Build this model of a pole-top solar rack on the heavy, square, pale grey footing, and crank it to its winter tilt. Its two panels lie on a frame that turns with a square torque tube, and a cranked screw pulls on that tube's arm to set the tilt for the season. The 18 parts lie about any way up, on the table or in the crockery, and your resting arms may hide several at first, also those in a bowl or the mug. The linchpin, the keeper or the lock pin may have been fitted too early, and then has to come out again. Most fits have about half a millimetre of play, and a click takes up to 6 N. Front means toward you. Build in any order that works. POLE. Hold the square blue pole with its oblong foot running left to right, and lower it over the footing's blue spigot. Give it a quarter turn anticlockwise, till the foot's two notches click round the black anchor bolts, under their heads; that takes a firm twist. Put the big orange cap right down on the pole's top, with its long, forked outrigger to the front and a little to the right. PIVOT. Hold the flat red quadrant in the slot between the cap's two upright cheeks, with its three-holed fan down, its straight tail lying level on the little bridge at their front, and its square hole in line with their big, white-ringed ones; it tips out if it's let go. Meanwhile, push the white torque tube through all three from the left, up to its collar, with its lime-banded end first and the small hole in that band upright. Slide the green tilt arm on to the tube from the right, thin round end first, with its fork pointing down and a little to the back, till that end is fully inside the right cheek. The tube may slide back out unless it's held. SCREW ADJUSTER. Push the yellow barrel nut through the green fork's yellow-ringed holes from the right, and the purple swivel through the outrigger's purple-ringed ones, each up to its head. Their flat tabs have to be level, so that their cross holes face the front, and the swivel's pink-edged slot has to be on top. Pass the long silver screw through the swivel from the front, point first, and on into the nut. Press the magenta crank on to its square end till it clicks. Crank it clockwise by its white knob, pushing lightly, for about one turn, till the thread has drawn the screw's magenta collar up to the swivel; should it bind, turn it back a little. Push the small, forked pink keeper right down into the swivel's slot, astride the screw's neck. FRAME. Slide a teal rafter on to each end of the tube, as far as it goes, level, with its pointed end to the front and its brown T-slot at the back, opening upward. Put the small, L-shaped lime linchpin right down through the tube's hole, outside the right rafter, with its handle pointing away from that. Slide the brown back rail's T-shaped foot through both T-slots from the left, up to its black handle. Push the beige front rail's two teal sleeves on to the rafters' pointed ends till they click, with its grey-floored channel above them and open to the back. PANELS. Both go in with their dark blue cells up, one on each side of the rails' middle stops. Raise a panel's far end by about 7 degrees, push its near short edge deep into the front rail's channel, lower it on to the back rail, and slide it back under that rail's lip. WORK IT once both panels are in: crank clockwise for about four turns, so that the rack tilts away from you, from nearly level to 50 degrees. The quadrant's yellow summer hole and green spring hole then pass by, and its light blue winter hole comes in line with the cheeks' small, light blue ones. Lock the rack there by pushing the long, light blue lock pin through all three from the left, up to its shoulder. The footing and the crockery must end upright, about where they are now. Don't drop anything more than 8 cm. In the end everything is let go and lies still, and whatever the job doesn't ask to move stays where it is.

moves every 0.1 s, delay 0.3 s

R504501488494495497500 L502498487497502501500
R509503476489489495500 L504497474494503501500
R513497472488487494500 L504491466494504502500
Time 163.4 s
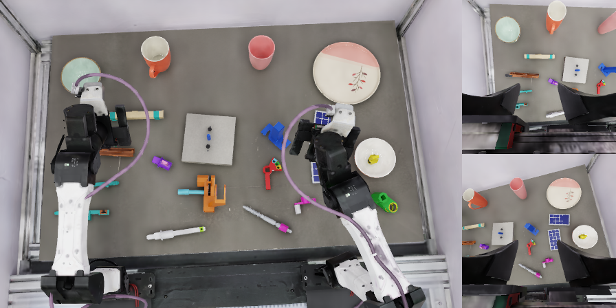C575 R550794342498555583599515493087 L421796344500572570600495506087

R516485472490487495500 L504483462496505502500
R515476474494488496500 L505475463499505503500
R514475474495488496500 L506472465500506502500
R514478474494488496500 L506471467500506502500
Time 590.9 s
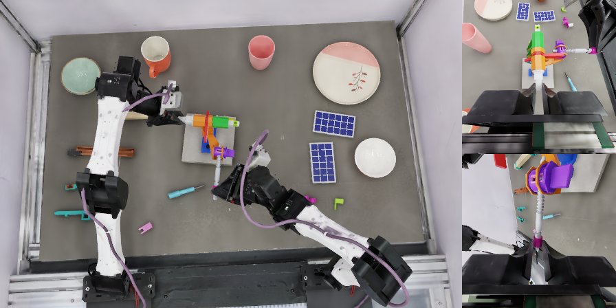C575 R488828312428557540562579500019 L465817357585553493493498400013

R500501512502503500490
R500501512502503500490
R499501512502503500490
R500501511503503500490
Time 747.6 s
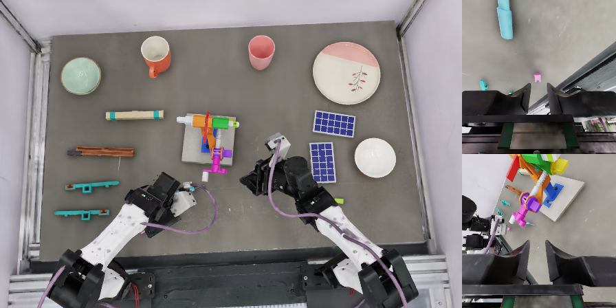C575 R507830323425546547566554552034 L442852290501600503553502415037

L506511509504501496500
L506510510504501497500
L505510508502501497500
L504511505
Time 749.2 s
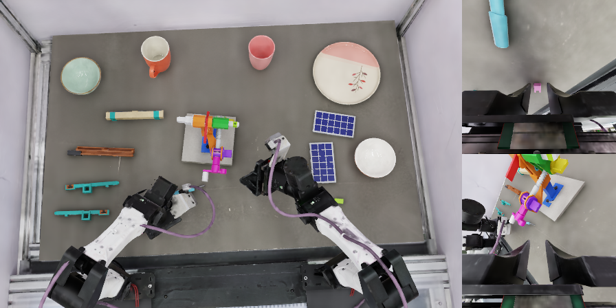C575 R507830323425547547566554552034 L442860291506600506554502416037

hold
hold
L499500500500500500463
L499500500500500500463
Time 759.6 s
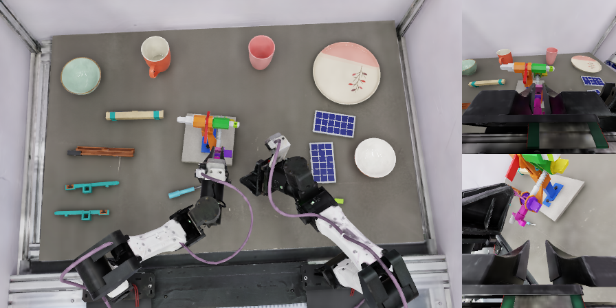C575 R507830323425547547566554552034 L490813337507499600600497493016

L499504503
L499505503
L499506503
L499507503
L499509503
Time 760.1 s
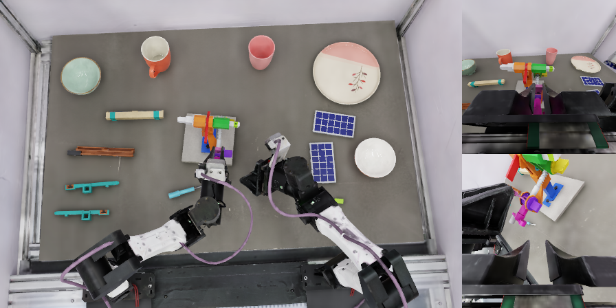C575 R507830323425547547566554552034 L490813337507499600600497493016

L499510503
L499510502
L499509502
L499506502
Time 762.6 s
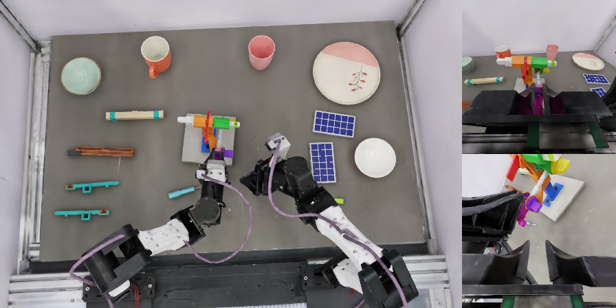C575 R507830323425547547566554552034 L489818338507499600600497493016

L500506500
L500506501
L500506501
L500506500
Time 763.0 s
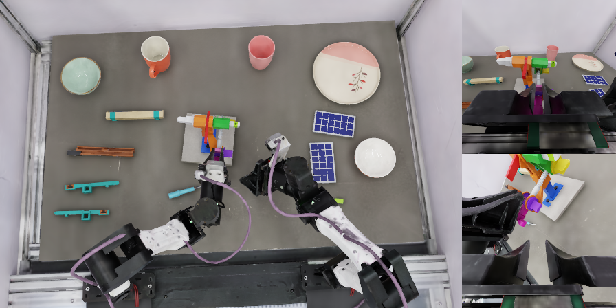C575 R507830323425547547566554552034 L489818338507498600600496493016

L500506500
L500506500
L500506500
L500506500
L500506500
L500506500
L500503500499500501490
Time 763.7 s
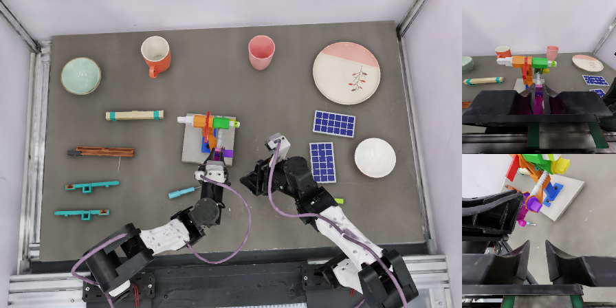C575 R507830323425547547566554552034 L489818338506498600600496494016

L500501499500499500490
L500500499500499500514
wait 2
L500498499500499499490
L499496499501499499489
L499496499501499499491
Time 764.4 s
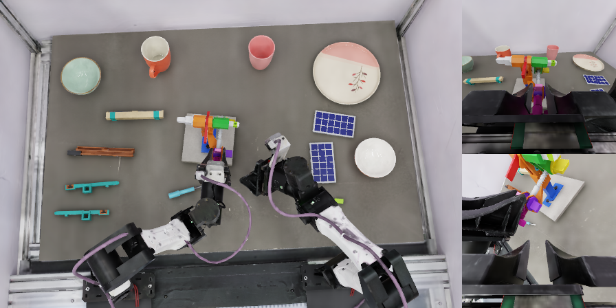C575 R507830323425547547566554552034 L489820338506498600600497494029

L499496499
L499496500
L498496500
L498496500501499499519
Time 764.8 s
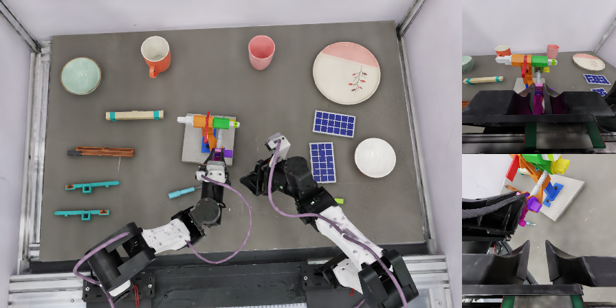C575 R507830323425547547566554552034 L489820338506498600600497494018

L499496500501499499519
L499496500501500499514
L500496500
L500496500
L501497500
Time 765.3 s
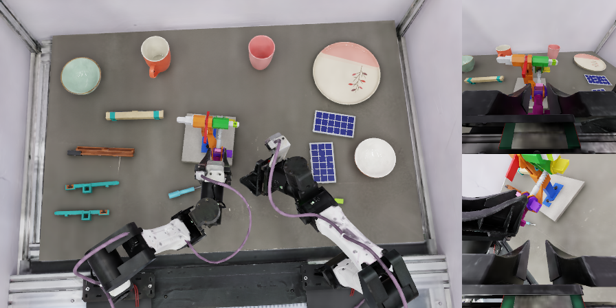C575 R507830323425547547566554552034 L489820338505498600600497495037

L500497500
L500497500
L501498500
L500498500
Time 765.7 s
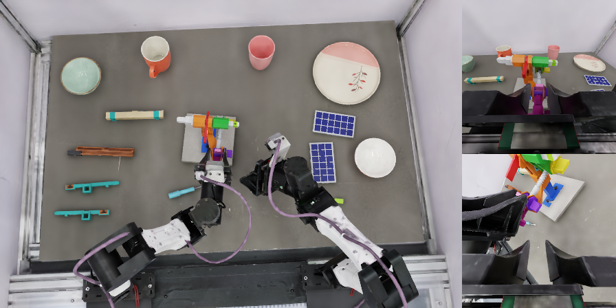C575 R507830323425547547566554552034 L489819338505498600600496495037

L501498500
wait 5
L496503486498498501500
L491507472497496502500
L486510463496494504500
L479511464492494505500
L472510471488493507500
L462511486485492505500
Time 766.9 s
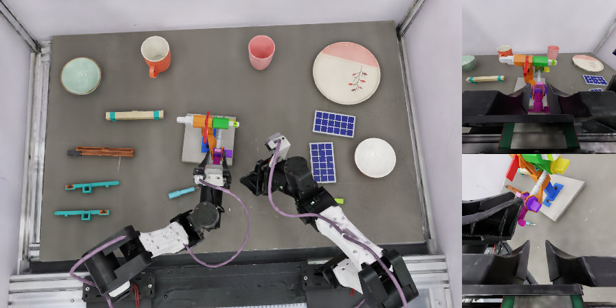C575 R507830323425547547566554552034 L489818332506498600600496494037

L458515496483490503500
L453528504481489502506
L449538509478487503506
L462535507482490503505
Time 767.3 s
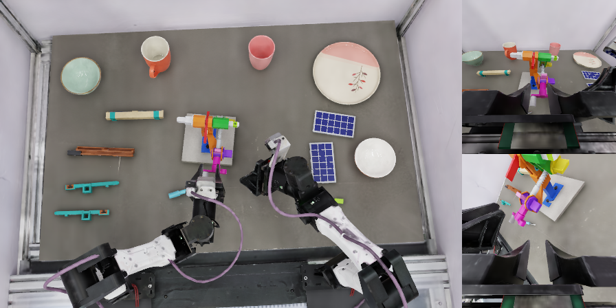C575 R507830323425547547566554552034 L482813325503504600600493497037

L464531504483490501500
L464526503483489498500
L464520504485489497500
L460515504486486495507
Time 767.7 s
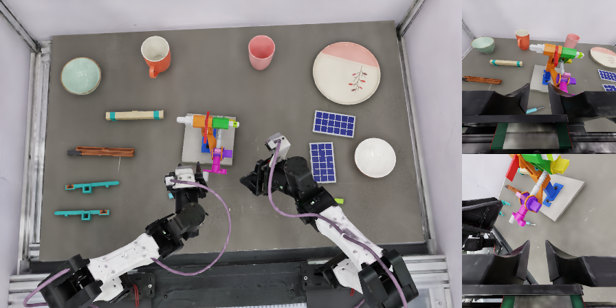C575 R507830323425547547566554552034 L469820327493520598599494509042

L459515502486485494507
L461515501486486495505
L458515498486484494500
L457515495485483493500
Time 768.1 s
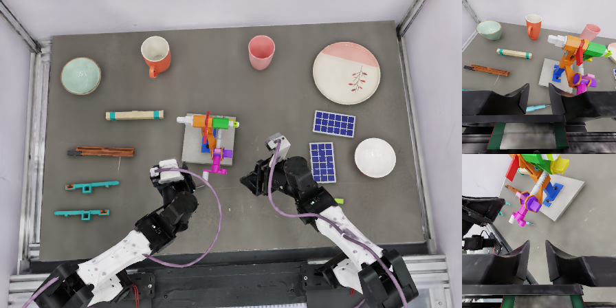C575 R507830323425547547566554552034 L458824329483532593597491521048

L463512494487485494500
L461512491487483494500
L459513488487482494500
L464511489489484495500
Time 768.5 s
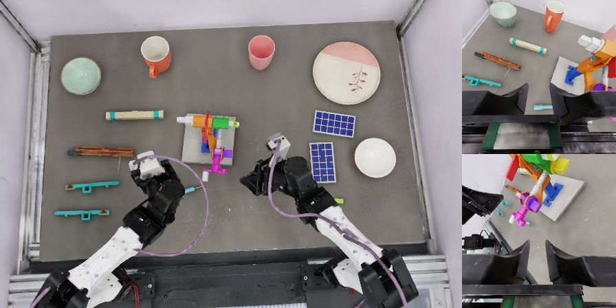C575 R507830323425547547566554552034 L445828328472544585592487537049

L462511486488482494500
L462510483488481493500
L468508485490484494500
L466508481489482494500
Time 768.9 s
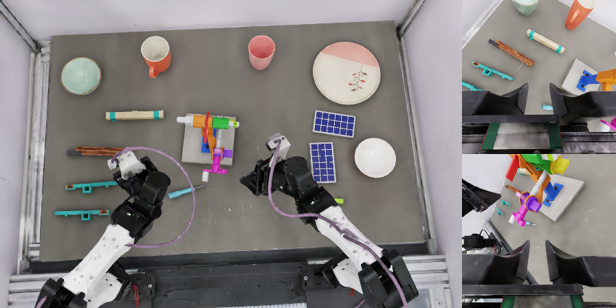C575 R507830323425547547566554552034 L436830326465553577586486549049

L465509477488481493500
L460509473487476493500
L458508469487474492500
L463508466487474492500
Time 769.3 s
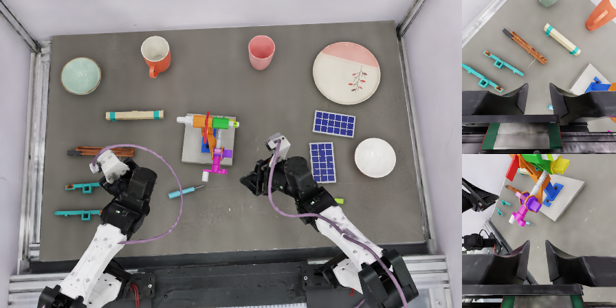C575 R507830323425547547566554552034 L426833322458562566576484563049

L464508463486474492500
L468507462487473492500
L470506461487473492500
L474505460487473492500
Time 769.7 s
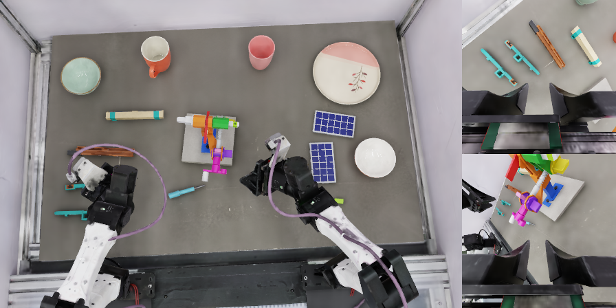C575 R507830323425547547566554552034 L414835313451573547556485582049

L476504459487472493500
L480504461488472493500
L482505463489471493500
L485509473491472494500
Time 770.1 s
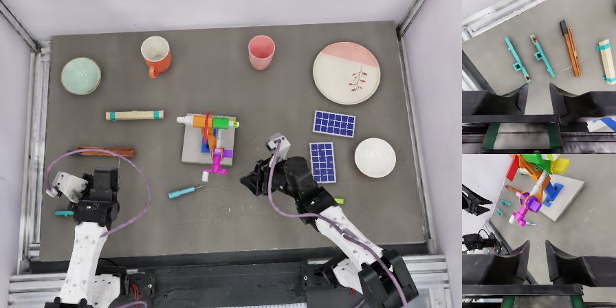C575 R507830323425547547566554552034 L406837304449581527532489594049

L487513483492473495500
L490519495494481497500
L491521501495487499500
L491520505497492500500
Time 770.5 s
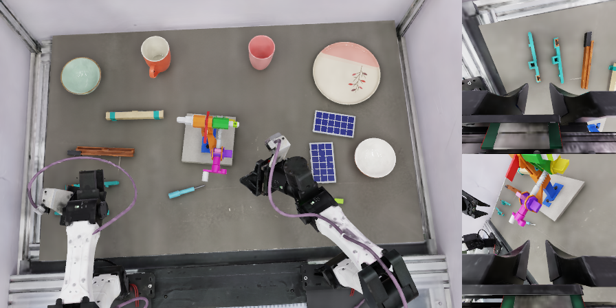C575 R507830323425547547566554552034 L401839298450586511507492599049

L491520505497495501500
L492517500496496501500
L493516492494496501500
L493514487493496501500
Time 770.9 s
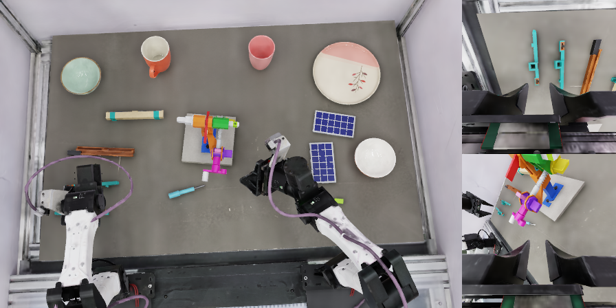C575 R507830323425547547566554552034 L400842300452587507499492600049

L492515484491497501500
L492516482490497501500
L493516482489498501500
L493516481489498501500
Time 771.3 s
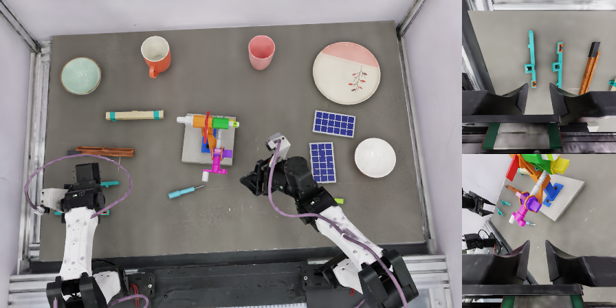C575 R507830323425547547566554552034 L399845302452587507497490600049

L494515481489498501500
L494512483490498501500
L496510485491499501500
L496509486492499502500
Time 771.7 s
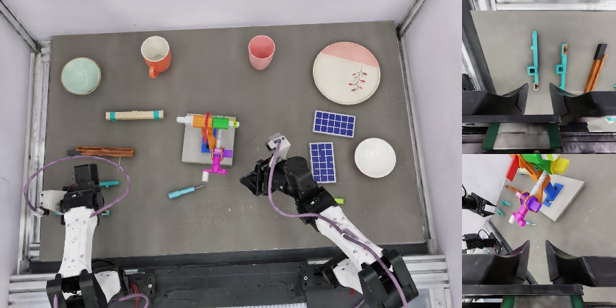C575 R507830323425547547566554552034 L398847300452588504496493600049

L496509486492499502500
L496509486492499501500
L496507487492499502500
L496504489494499502500
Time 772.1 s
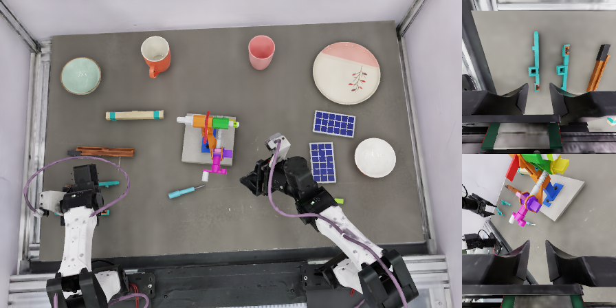C575 R507830323425547547566554552034 L398848299452588503496494600049

L497501492496499502500
L498499494497499502500
L498499496
L499499498
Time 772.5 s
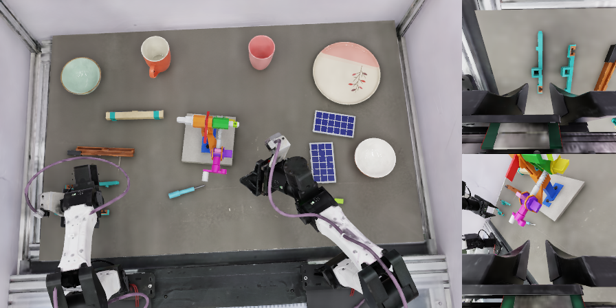C575 R507830323425547547566554552034 L397850297452588499496499600049

hold
hold
L500499502
L500499502
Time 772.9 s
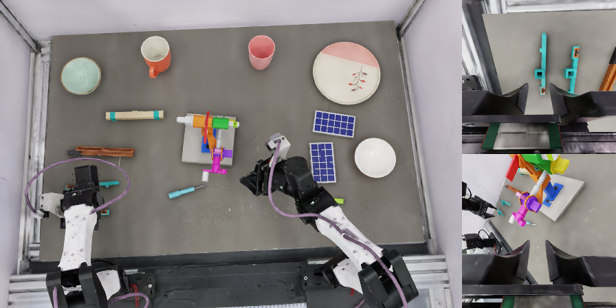C575 R507830323425547547566554552034 L397850296451587496495501600049

L500499503
L500499502
L500499502
L500499502
L500499502
L499502505502501500500
L497505508503501500500
L495509507503501500500
L494512506
L494514503
L495515502
